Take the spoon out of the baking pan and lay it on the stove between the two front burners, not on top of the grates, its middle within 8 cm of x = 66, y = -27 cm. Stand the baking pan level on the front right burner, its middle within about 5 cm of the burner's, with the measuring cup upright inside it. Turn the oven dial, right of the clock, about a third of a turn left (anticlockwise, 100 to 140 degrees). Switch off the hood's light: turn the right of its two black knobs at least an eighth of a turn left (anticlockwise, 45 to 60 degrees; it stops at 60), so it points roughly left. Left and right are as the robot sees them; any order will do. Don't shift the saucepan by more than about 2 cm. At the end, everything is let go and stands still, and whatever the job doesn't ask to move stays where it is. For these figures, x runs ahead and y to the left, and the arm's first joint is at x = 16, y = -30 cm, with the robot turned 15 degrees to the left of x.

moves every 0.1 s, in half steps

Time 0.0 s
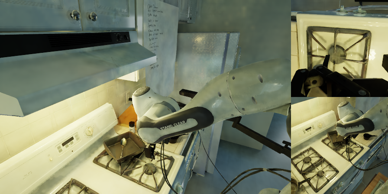C523 R515640401521596517459524412089e581536309

R492506508499504502461
R484512517499510502461
R466526535500520506464
R446536555499530508473
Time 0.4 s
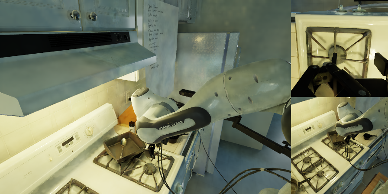C523 R514641402521596516457524413068e580537310

R446534555499528508483
R440540566499532508492
R436542571498536510500
R436540571500536511500
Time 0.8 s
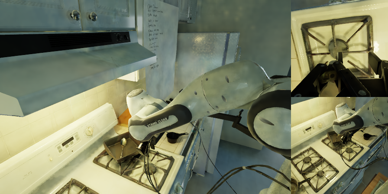C523 R506647409519597512442521421050e569538319

R432540573500536511500
R429542576500538511500
R433538572500536511500
R431536577500538511500
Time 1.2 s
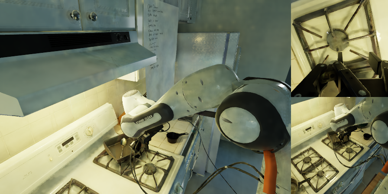C523 R498653417516598509429518432050e560542327

R427534580500540511500
R434526574498536510500
R431524577498538510500
R430522579498540510500
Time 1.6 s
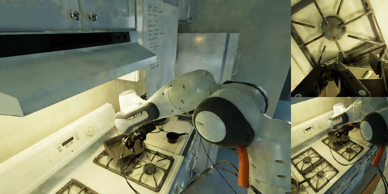C523 R489657426512599506417513446050e551548335

R438518569497536507500
R436518569497536507500
R434518570495538507500
R441514562495536507500
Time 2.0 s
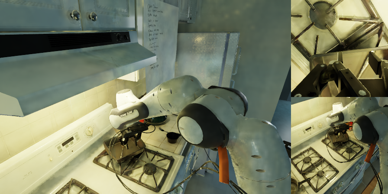C523 R480660435508600504409509460050e544555342

R437516567495536507500
R437518567495538507500
R441516564495536507500
R445516559495532507500
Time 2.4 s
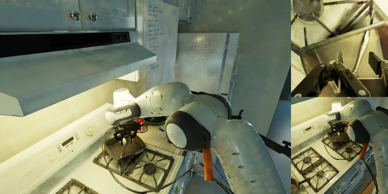C523 R472662444504600503403505476050e539563348

R452514552496528505500
R458510543496524505500
R463508536497520503500
R470504531495518502500
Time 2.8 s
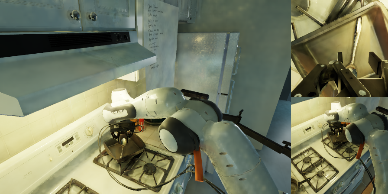C523 R467664449502600502401502487050e535570353

R477504523495514502500
R481502520495512502500
R481502518497512503500
R481502518497512503500
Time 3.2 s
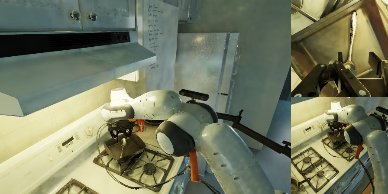C523 R465665452501600502400501491050e534573355

R482502516495512502500
R486502512496510500500
R490502509496506500500
R494500504496506500500
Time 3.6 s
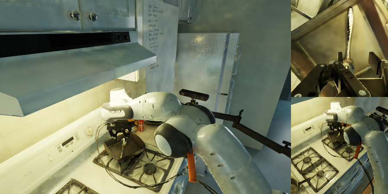C523 R463665454500600502400500494050e533576357

R495500502
hold
hold
hold
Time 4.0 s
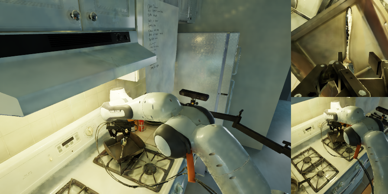C523 R462665454500600500400500496050e533577358

hold
hold
hold
hold
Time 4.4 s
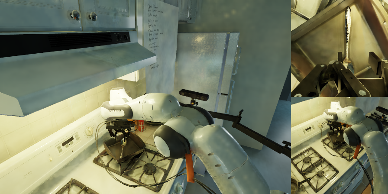C523 R462665454500600499400500496050e532578358

hold
hold
hold
R504524500500500500485
R506548500500500500485
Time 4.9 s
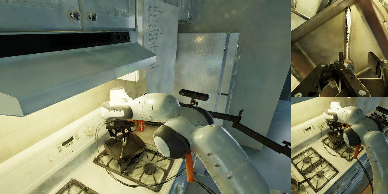C523 R462666454500600499400500497043e532579358

R508572501500500500487
R507588503
R504584506
R504574506
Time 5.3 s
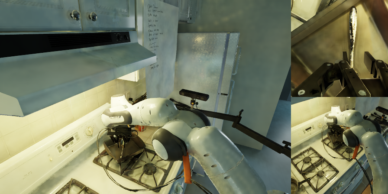C523 R464677454502600498400502497035e531583360

R502556505505498504500
R500542504505498504500
R499530502505498504500
R499522502505498504500
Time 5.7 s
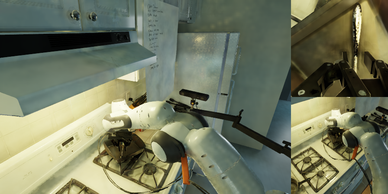C523 R464684454502600498400502498035e530585361

R497516501505498504500
R498512499505498504500
R498510499
R498508499
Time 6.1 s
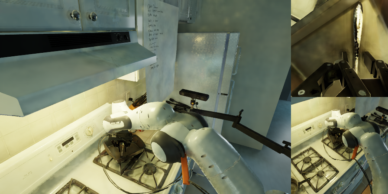C523 R464685455502600499400502498035e530585361

R496506498503498503465
R496504498503498503465
R496504498503498503468
R497504497503498503478
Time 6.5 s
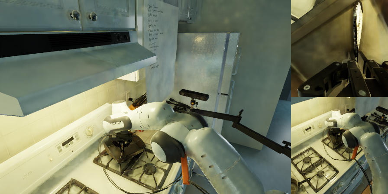C523 R464685455501600499400501498013e530585361

R500502496501498503487
R500500494499498502494
R503500493499498502494
R503500493500498500495
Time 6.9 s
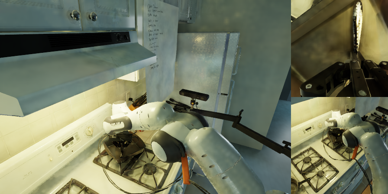C523 R464686455500600501400500498006e530585360

R502500494
R502500496
hold
hold
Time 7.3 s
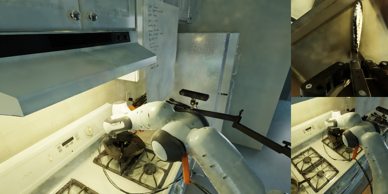C523 R464686455500600501400500497006e531584360

R503482499
R503464499
R503424499
R503388499
R505384498
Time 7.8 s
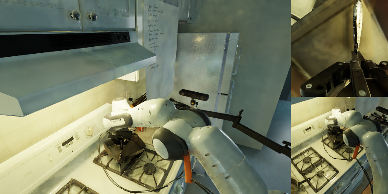C523 R463678455499600501400499497006e532581359

R507394499
R508430501
R507462505
R508484508499500493495
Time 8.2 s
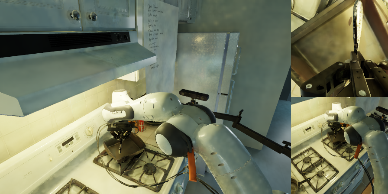C523 R463668453498600500400498497006e533576357

R508492508499500493495
R507492509
R505490513
R503490514
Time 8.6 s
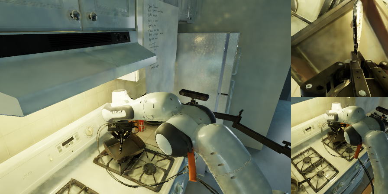C523 R464668453499600499400499497006e533576357

R499492517
R496498514
R495500511
R495502507
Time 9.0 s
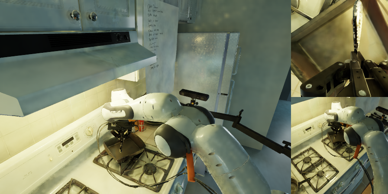C523 R464667454501600500400501496006e533578358

hold
hold
hold
R502498496
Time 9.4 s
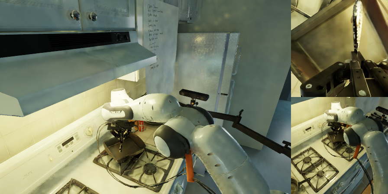C523 R464667455501600500400501496006e533579358

R502498496
R502498496
R502498496
R502498496
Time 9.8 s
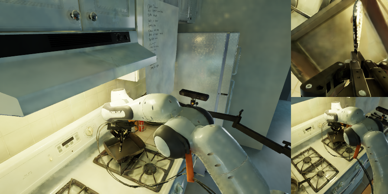C523 R464667455501600500400501497006e533579358

R502498496
R502498496
R507498483500494500495
R510500472500488500495
R518500442499476502495
R522500418501464503495
R520498422500464504495
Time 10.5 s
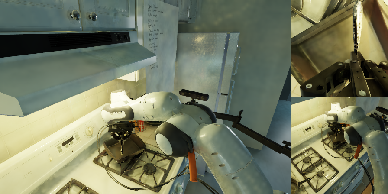C523 R465668450502600499401502489006e534574355

R525498409502460505495
R530498402502458505495
R531500407502460505495
R533500401502456505495
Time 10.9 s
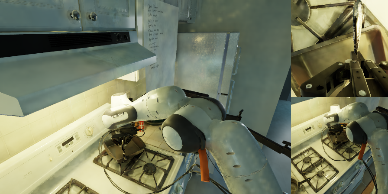C523 R468668440502600499403502474006e537565350

R535498397502454505495
R531498407502458505495
R532498403504456506495
R533498401504454506495
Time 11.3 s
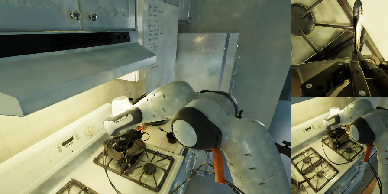C523 R472669426502600498411501454006e542556343

R532498409504458506495
R531498407504458506495
R531500405504456506495
R529500415504460506495
